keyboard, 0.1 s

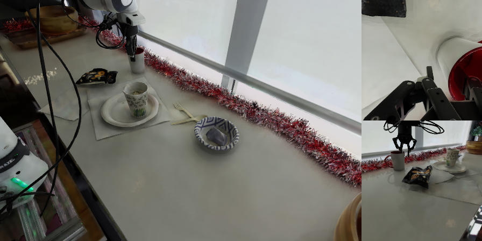R -220 398 885, -2 100 4, 1 -4 100, 35. Camera 494, 2 68 74, 100 -3 0

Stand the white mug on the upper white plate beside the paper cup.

> r1 x1
